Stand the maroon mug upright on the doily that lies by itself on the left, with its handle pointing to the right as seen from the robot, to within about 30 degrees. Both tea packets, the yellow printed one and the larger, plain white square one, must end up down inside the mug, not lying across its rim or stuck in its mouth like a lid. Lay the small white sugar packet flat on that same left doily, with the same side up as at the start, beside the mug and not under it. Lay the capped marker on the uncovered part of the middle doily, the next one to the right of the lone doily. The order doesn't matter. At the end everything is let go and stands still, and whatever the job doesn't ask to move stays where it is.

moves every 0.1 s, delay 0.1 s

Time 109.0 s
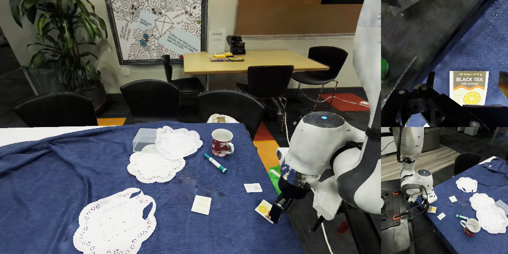C534 R570639334500600500425500434082e593471322

hold
hold
hold
hold
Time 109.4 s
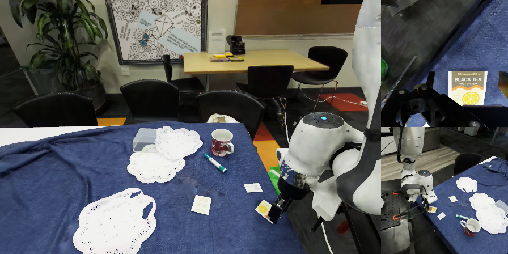C534 R569639334500600500425499434082e593471322

hold
R499500500
R497501500
R495502499500499500500
R494503498
R496505498
R498508498
R499508499
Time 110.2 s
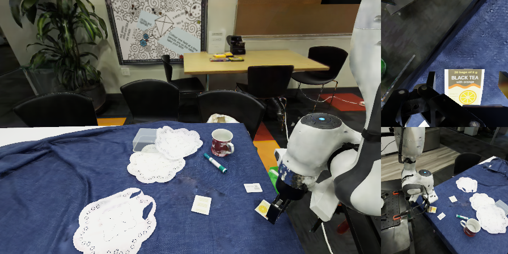C534 R568640334499600499425499434082e592472322

R499510499
R499511499
R499510499
R499510499
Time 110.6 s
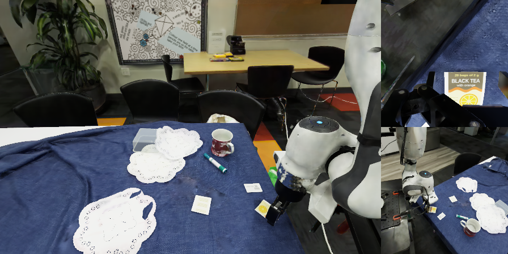C534 R568642334500600499425499434082e591474323

R499510499
R499509500
R499508500
R499507500
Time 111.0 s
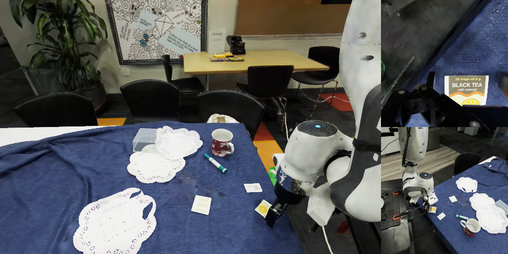C534 R568645333500600499425499434082e589476324

R499506500
R499506500
R499506500
R499507500
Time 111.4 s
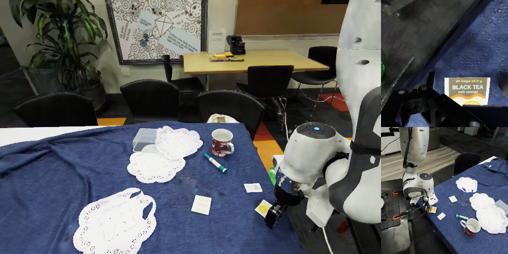C534 R568646333499600499425499434082e589477324

R499509500
R499510500
R500500500
R500500500500500500500
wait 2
R500497500
R500495500
R500495500500500500460
R500495500500500500460
R500496499500499500460
R501496497500499499460
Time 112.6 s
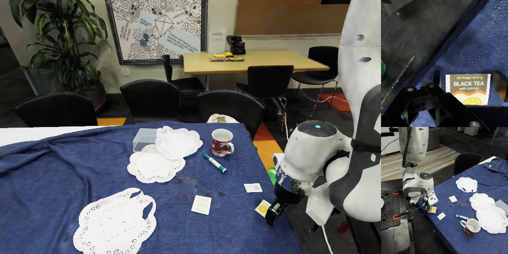C534 R568644334499600500424499435065e589477324

R501497496499498499470
R502498495499498499474
R502498496499498499474
R502498496499498499474
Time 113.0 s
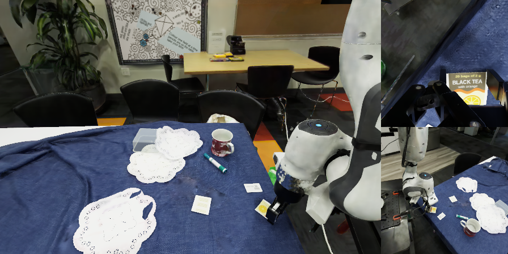C534 R568644334498600500424499435056e590476324

R502498496
R502498497
R503498497
R503498497
R502488498498501497490
R502478500496504496490
R499469507493510494490
R495461516491515493490
R491458527490519492490
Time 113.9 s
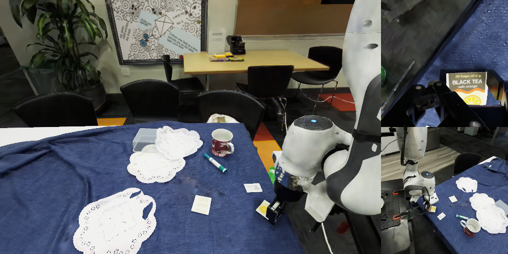C534 R567641333502600495422498438056e594473326

R489458533489521491490
R487461535487522491490
R485465534486523492490
R483469533485523493490
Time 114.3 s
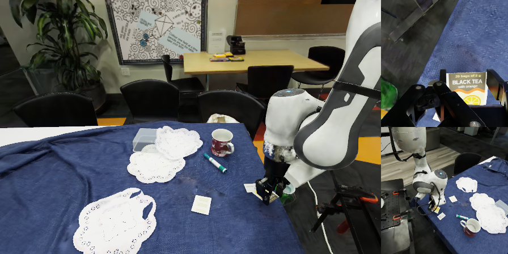C534 R564630343507598482411499455056e606465331

R483472533484522494490
R482474533484522495490
R481475534483522495490
R479477534483522496490
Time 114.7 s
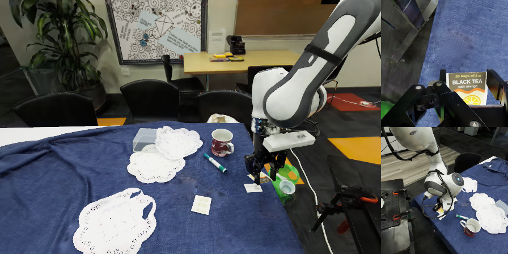C534 R560621353507594467403499476056e612464336

R478479535482522497490
R477481535482523498490
R477483535482523498490
R477483536481523499490
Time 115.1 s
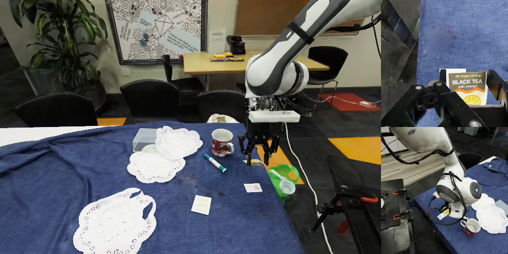C534 R555613363500587452400498497056e615467341

R477483537481523500490
R476483538481523501490
R476483539482523501490
R476484539482523502490
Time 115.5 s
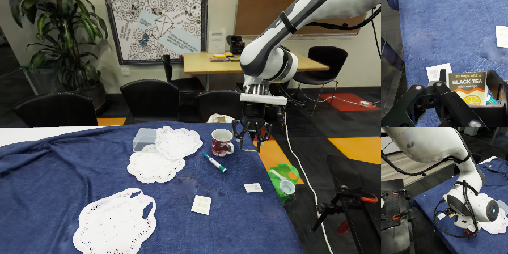C534 R550607374486578439402497519056e618472349

R476484539482523502490
R476486540482523503490
R476487541482522504490
R476490541482522506490
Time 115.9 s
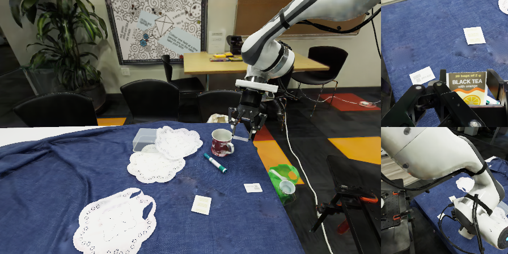C534 R544601385468567433409497541056e621479356

R476492541483521506490
R476497541483521507490
R477501539484520507490
R482503528488514505490
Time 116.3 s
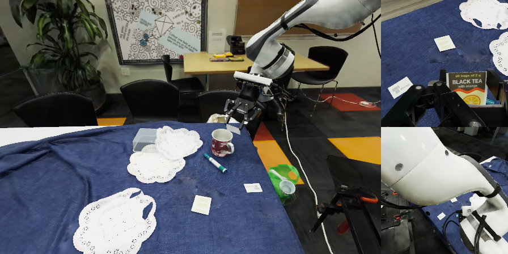C534 R538597397448554434420496560056e624486362

R484506524489512504490
R485506521490511504490
R485505521490510504490
R487505518491509503490
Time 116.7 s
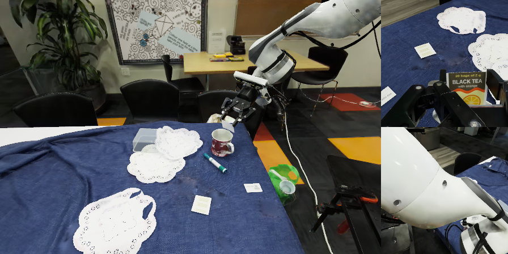C534 R534598405436545438429496570056e627493366

R490507515492508502490
R492508512493507502490
R493509510493506502490
R493510509494506501490
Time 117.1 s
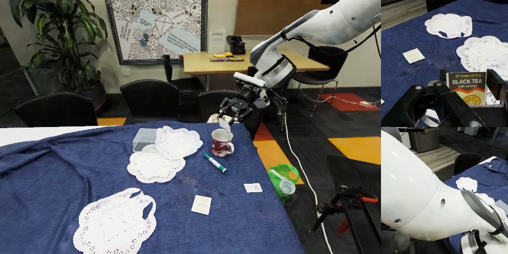C534 R532599409430540441434497575056e628498368

R493510509494506501490
R493511509494506501490
R494509507495504501490
R495508505496503500490
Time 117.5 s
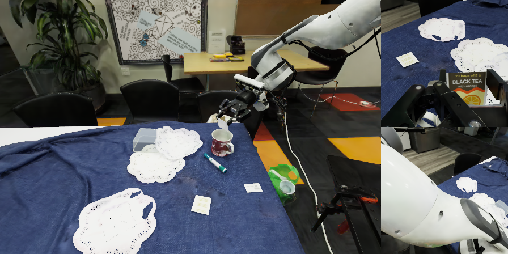C534 R531600411426535443438497579056e628501369

R496507503497502499490
R497506502497501498490
R497505501497501498490
R497506501497501498490
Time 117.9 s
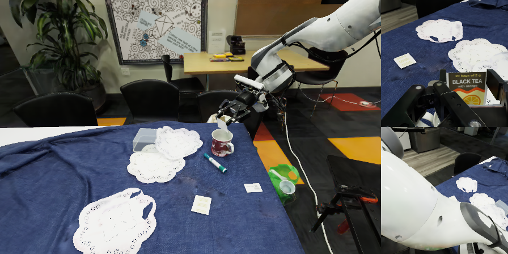C534 R530601412425534444439498579056e629502370

R498506500
R498505500
R498503499
hold
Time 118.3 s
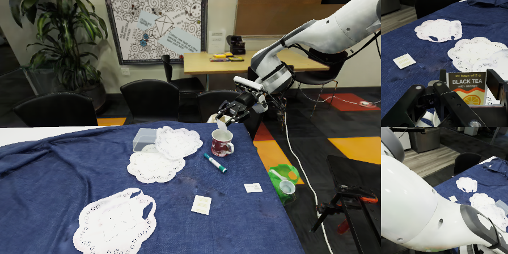C534 R530602412425534444440500580056e629504370

hold
hold
R502499500
R503500500
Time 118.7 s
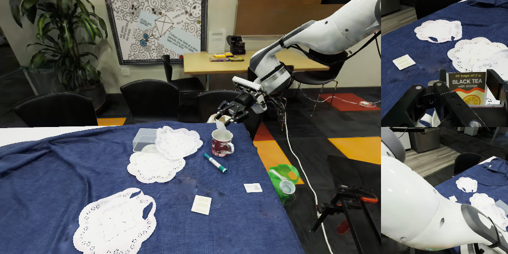C534 R529602412425534443440500580056e628504370

R503500500
R503500499
hold
hold
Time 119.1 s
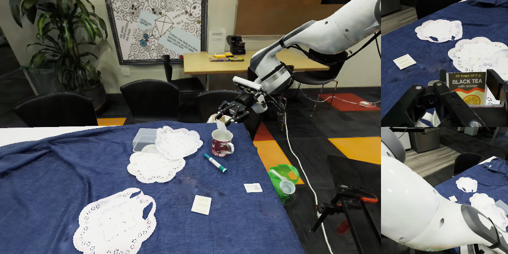C534 R529602412425534443440501580056e628504370

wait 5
R501506500
R501514500
R502525500
R501535500
R500541501
